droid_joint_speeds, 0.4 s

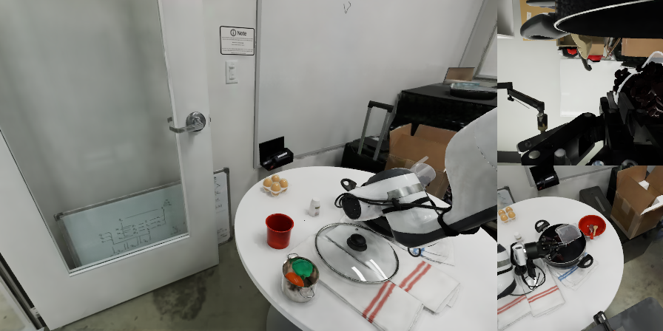R joints 51 79 -42 -94 -26 113 137, 541 -116 178, -12 -98 -15, 99 -12 -2, 4. Camera 328 713 595, 72 -51 -46, -57 -82 2

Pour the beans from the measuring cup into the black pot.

[-0.06, 0.15, 0.05, 0.23, -0.09, -0.26, 0.05, 1.00]
